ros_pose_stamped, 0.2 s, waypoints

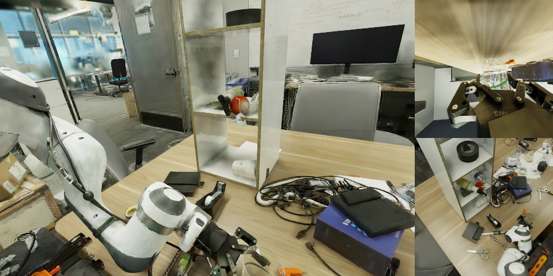R 415 -235 54, 4 -89 -45, 100 1 7, 73. Camera 118 -332 563, 74 54 -41, 56 -83 -7
pose: {position: {x: 0.4146, y: -0.2345, z: 0.0540}, orientation: {x: 0.611, y: 0.592, z: -0.348, w: 0.395}}
gripper: {position: 0.0730}

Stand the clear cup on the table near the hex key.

pose: {position: {x: 0.4127, y: -0.2320, z: 0.0513}, orientation: {x: 0.619, y: 0.586, z: -0.349, w: 0.390}}
